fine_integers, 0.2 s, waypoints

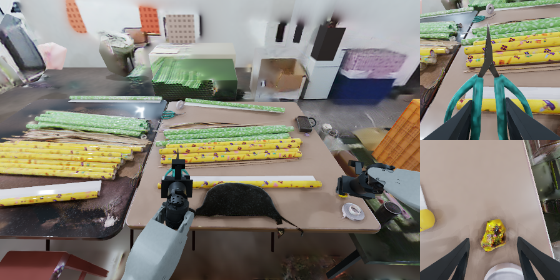R 609 -486 34, 38 -11 -92, -27 -96 1, 57. L 606 190 131, 90 17 -40, 12 -98 -15, 39. Base. Camera 155 61 694, 76 1 -65, 1 -100 -1
60890,-48635,3371,29905,-4042,6129,5746,60621,18990,13131,-24819,-271,-15958,3946,0,0,0

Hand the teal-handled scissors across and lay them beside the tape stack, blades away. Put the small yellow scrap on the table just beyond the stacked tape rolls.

61532,-48108,6647,29926,-4121,6431,5776,60639,15988,13399,-24550,636,-16487,3296,0,1,6
